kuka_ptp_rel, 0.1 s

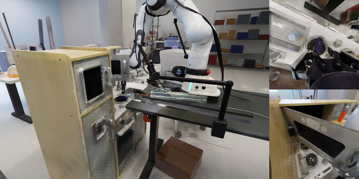R joints -12 43 8 -126 -25 171 -9, 525 5 86, 3 3 -100, -44 90 1, 56. Camera -58 940 523, 43 -83 -36, -89 -46 -1

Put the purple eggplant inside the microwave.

PTP_REL {A1 0.49, A2 1.46, A3 -0.49, A4 0.95, A5 0.10, A6 0.65, A7 -0.27}
GRIP(56.2)
